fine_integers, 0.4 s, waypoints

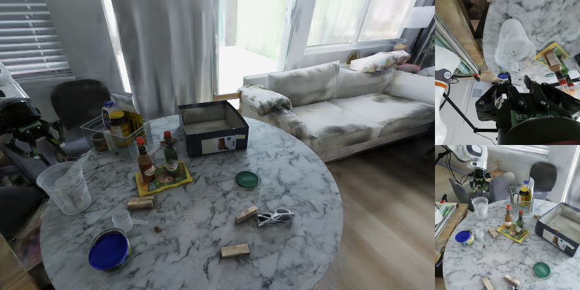R 337 97 199, 3 -66 -76, 100 1 3, 41. Camera 216 -545 561, 67 48 -56, 58 -82 0
33692,9660,19886,17972,17932,-6381,4078

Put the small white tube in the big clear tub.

33099,9662,20185,17972,18070,-6818,4065
